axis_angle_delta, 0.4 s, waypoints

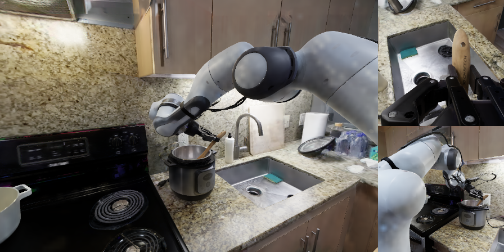R 663 -37 280, -23 -87 -44, -94 31 -12, 22. Camera 4 423 537, 88 -42 -24, -43 -90 -1

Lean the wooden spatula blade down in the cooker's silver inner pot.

position: 0.2 0.1 -0.5; rotation: 0.93 0.27 0.25 1.8; gripper: 0.0
